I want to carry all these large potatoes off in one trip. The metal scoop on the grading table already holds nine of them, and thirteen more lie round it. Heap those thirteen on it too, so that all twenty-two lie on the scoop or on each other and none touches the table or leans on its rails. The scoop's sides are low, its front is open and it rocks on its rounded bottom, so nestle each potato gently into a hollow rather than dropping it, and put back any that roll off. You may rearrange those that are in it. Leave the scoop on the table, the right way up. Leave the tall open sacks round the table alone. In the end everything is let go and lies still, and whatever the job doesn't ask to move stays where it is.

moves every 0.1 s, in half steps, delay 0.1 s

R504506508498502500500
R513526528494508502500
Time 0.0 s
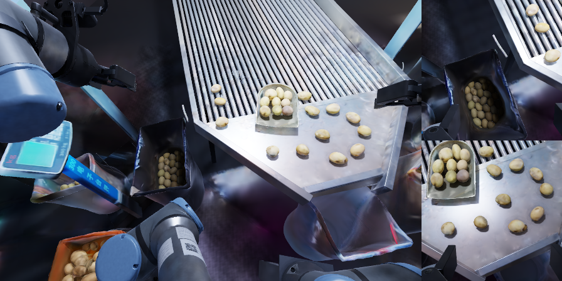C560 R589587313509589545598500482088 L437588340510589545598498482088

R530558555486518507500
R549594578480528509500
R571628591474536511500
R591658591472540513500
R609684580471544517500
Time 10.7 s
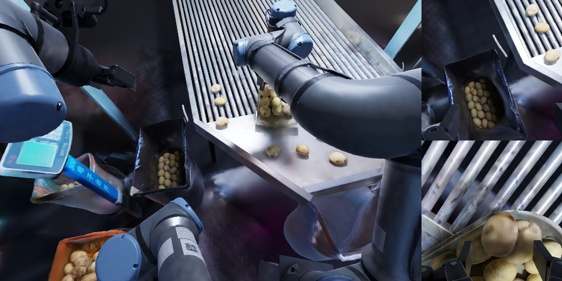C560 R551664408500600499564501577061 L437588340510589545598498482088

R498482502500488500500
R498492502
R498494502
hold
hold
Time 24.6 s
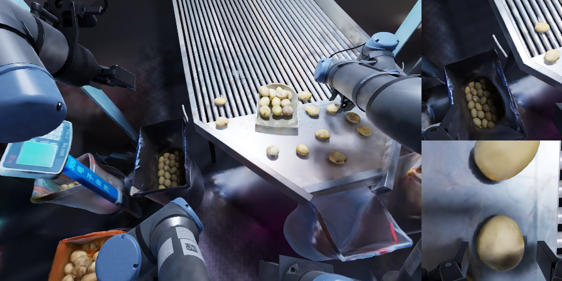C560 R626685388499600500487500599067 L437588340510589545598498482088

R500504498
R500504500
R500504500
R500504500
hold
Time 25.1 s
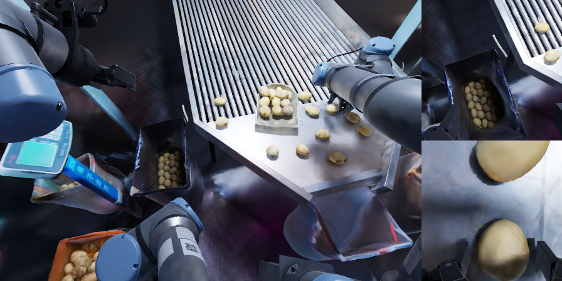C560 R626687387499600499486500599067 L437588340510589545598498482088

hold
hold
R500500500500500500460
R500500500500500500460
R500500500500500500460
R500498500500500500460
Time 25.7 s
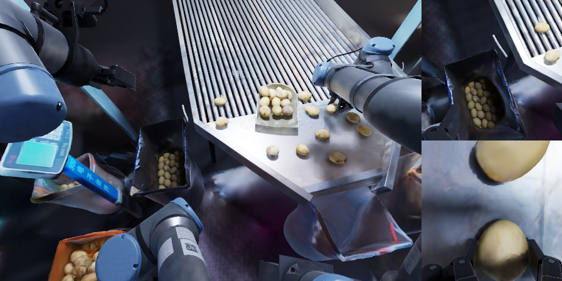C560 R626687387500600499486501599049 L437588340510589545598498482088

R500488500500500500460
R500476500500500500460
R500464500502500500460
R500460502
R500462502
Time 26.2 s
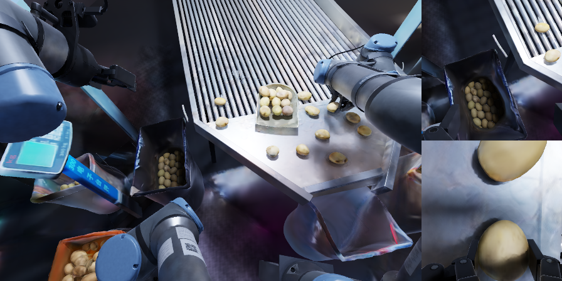C560 R626684387500600499486500599048 L437588340510589545598498482088

R500464500500498500490
R500462502
R500460500500496500490
R500474502
R500486500
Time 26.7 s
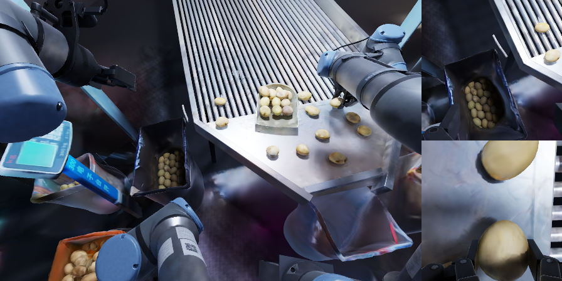C560 R626676387499600499484501599048 L437588340510589545598498482088

R500496502
R500496500
R500496500
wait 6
R468494509500490500490
R389478526500462500490
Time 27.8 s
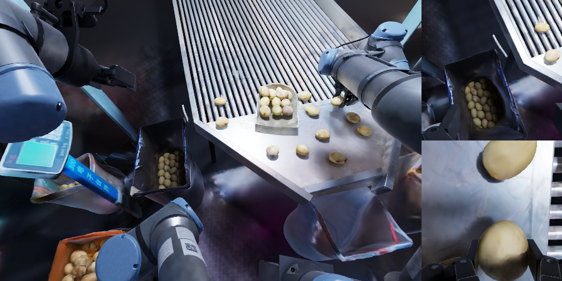C560 R626675388500600500483500599048 L437588340510589545598498482088

R285460540500430500490
R209446535500404500490
R299462518500434500490
R304464499500436500490
R315468487500440500490
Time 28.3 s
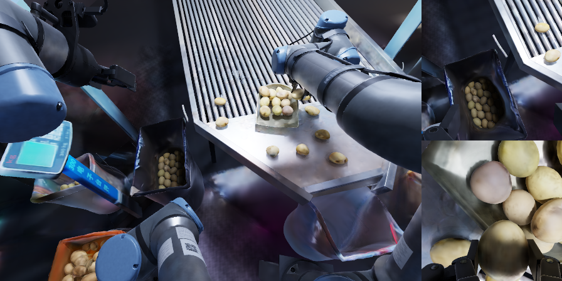C560 R582667394500600500437500578048 L437588340510589545598498482088

R307466483500438500490
R414484489498470500490
R480496497498492500490
hold
hold
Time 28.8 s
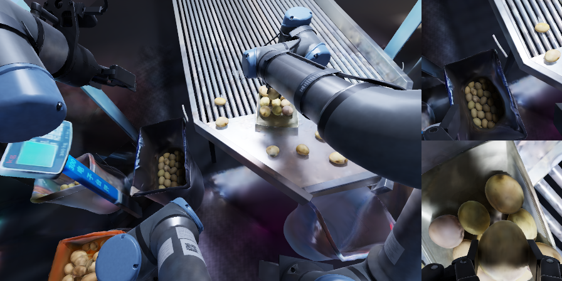C560 R556662392500600499417500556048 L437588340510589545598498482088

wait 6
R500510500
R500518500
R500522500
R500522498
R500518498
R500516498
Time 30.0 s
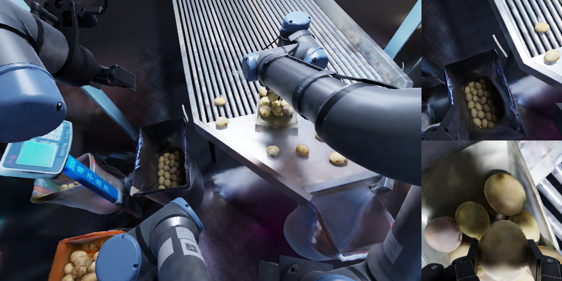C560 R556666392500600499417500556048 L437588340510589545598498482088

R500514498
R500516498
R500514498
R500512498
R500512498
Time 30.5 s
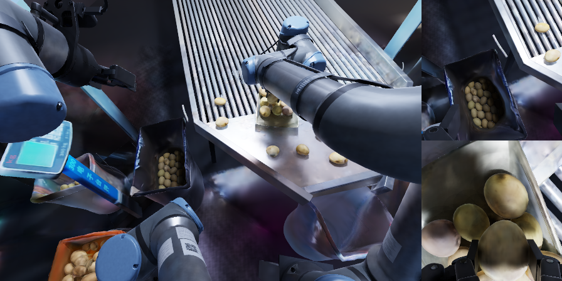C560 R556669392500600499417500556048 L437588340510589545598498482088

R500512498
R500510498
R500508498
R500508498
R500508498
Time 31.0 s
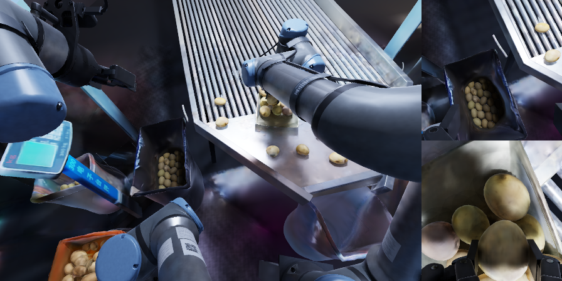C560 R556671392500600499417500556048 L437588340510589545598498482088

R500508498
R500508500
R500508500
R500508500
R500506498
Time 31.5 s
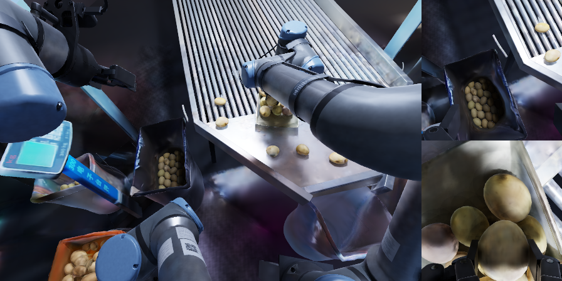C560 R556672392500600499417500556048 L437588340510589545598498482088

R500508498
R500508498
R500506500
R500504498
R500504498
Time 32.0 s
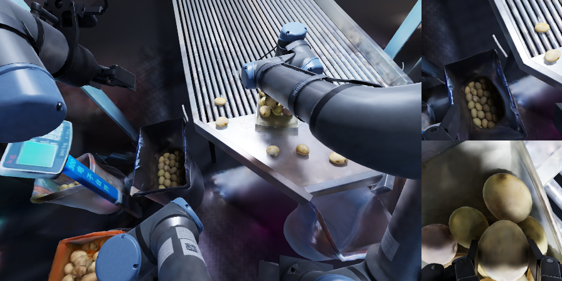C560 R556673392500600499417500556048 L437588340510589545598498482088

hold
hold
hold
R500500500500500500533
R500500500500500500533
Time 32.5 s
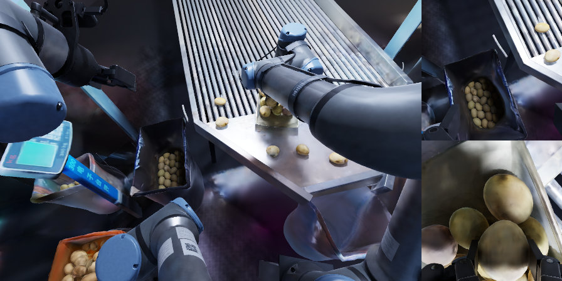C560 R556673392500600499417500556048 L437588340510589545598498482088

R500488500500500500533
R500476500500500500525
R500466500500500500512
R498460502
R498460502
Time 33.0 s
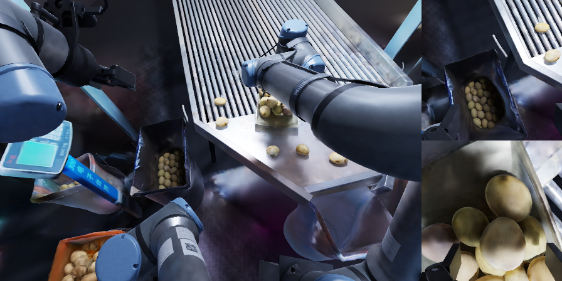C560 R556670391500600498417501556081 L437588340510589545598498482088

R498460502
R498462502
R498462502
R498472502
R498484502
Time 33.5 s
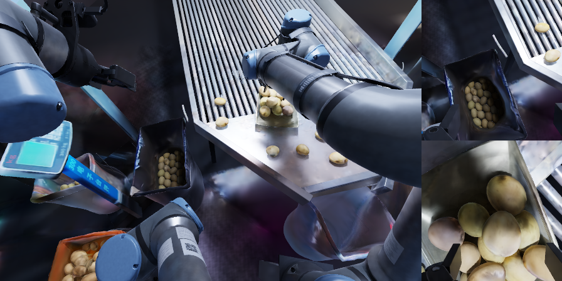C560 R556663391500600498417501556080 L437588340510589545598498482088

R498492502
R498494502
R500494502
hold
hold
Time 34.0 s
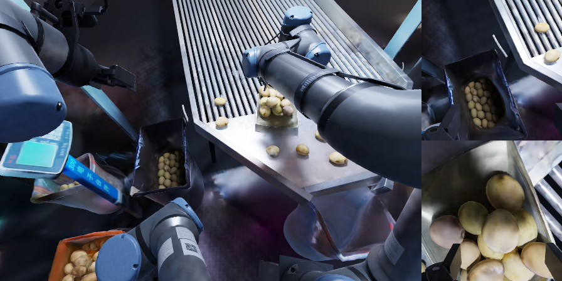C560 R556662392500600499417501556080 L437588340510589545598498482088

hold
hold
R522502499500508500500
R584506493500528500500
R669512478502558500500
R744520453500584500500
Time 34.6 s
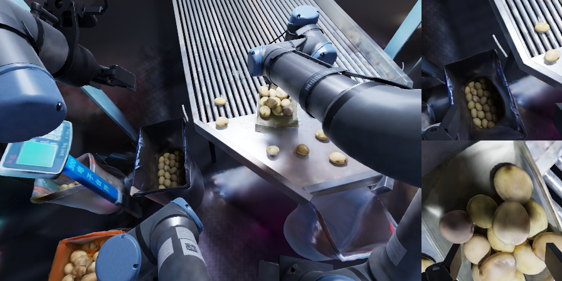C560 R565662391500600499424500565080 L437588340510589545598498482088

R789524423500602500500
R692516443500570500500
R691516423500572498500
R700516400500578498500
R679516409500568500500
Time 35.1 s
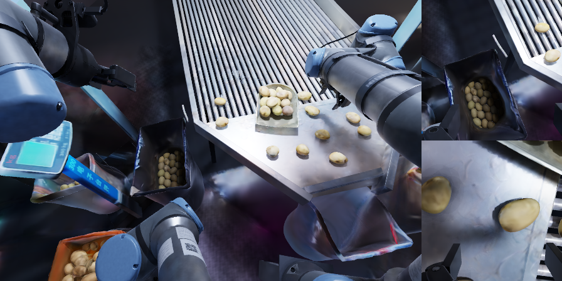C560 R615666377500600500477500597080 L437588340510589545598498482088

R645514411500558500500
R621512415500552500500
R623514411500552500500
R553506460500524500500
R514504489
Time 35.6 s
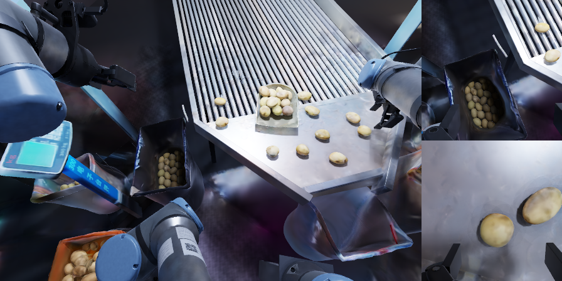C560 R647668357500600500522500598080 L437588340510589545598498482088

hold
hold
hold
R500542502500510500500
R500614502500530500500
R500644498498538500500
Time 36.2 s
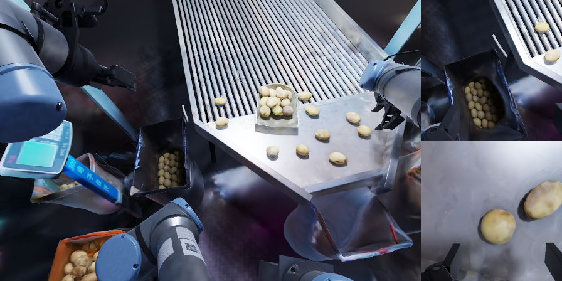C560 R648672357500600500527500596080 L437588340510589545598498482088

R498596494498524500500
R498530496500508500500
hold
hold
hold
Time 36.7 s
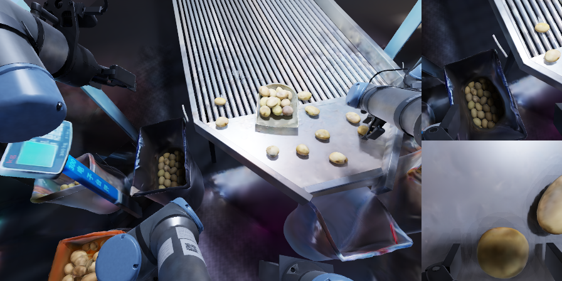C560 R648688356500600500540500591080 L437588340510589545598498482088

hold
R500498500500500500460
R500500500500500500460
R500500500500500500460
R500498500500500500460
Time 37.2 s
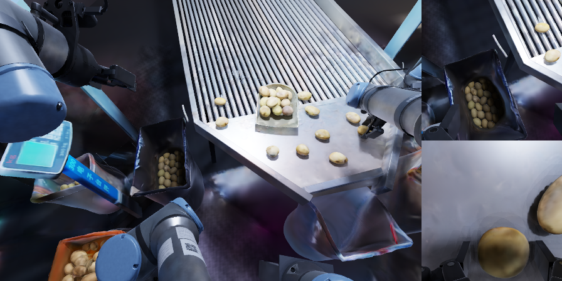C560 R648687356500600500540500591056 L437588340510589545598498482088

R500498500500500500460
R500498500500500500460
R500488500500500500460
R500476500
R500466502
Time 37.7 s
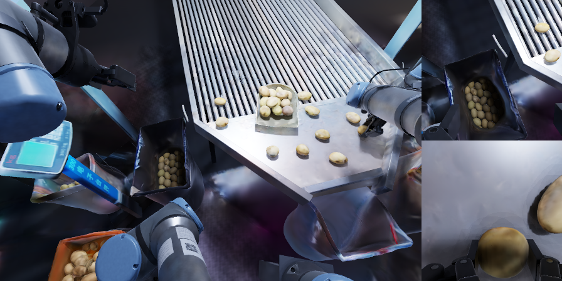C560 R648686356500600500540500591047 L437588340510589545598498482088

R500466502
R500466502
R500466502
R500466502
R500466502
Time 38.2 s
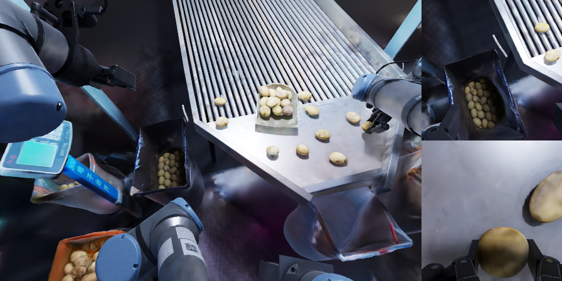C560 R648678356500600500540500591047 L437588340510589545598498482088

R500478502
R500490502
hold
hold
R492498512500494500490
R470492545500480500490
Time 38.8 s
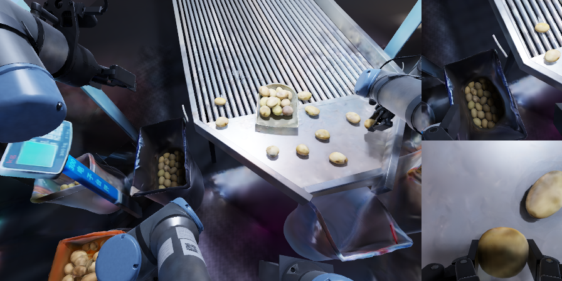C560 R648675356500600500540500592047 L437588340510589545598498482088

R435486590500458500490
R395484630500438500490
R360482655500422500490
R328480665500414500490
R304478661498410500490
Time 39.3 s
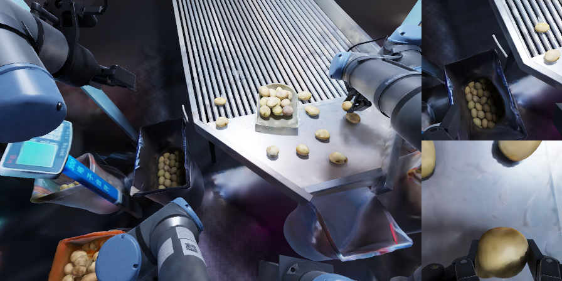C560 R627671381500600501500499600047 L437588340510589545598498482088

R291480646498410500490
R294480624500416500490
R314486597500426500490
R349488570500442500490
R403496542498464500490
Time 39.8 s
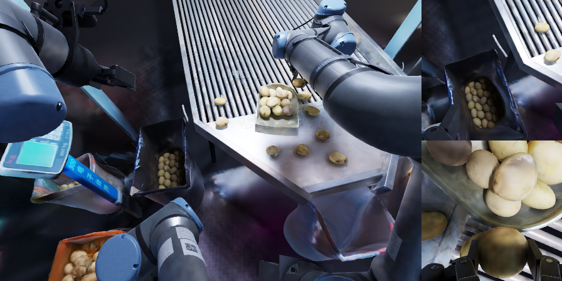C560 R583666411500600500439499579047 L437588340510589545598498482088

R459502516500484500490
R490504502
R500504498
hold
hold
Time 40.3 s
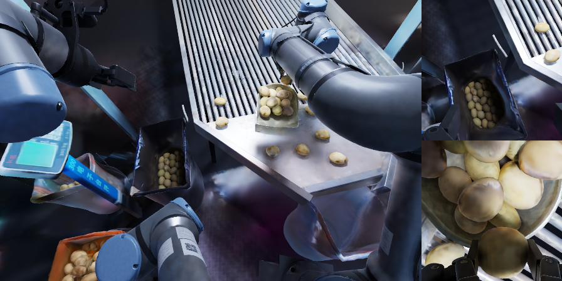C560 R574666414500600500430499572047 L437588340510589545598498482088

hold
R500506500
R500512500
R500516500
R500518500
R500516500
R500514500
R500514500
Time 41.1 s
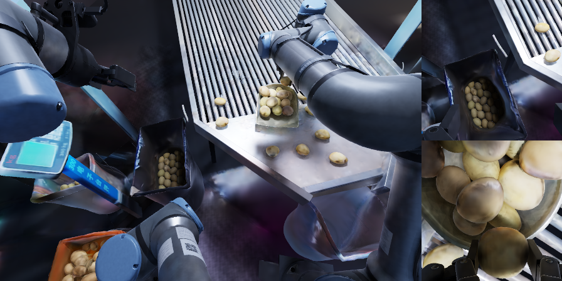C560 R574668414499600501430499572047 L437588340510589545598498482088

R500516500
R500516500
R500516498
R500514498
R500514498
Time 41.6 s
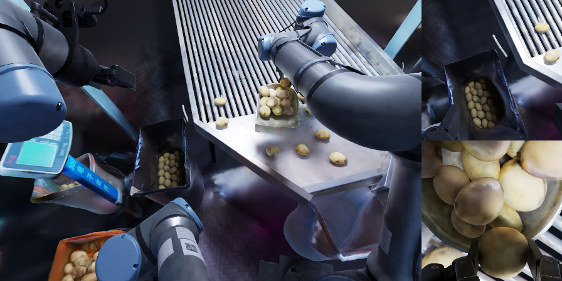C560 R574669414499600501430499572047 L437588340510589545598498482088

R500512500
R500512500
R500512500
R500512500
R500512500
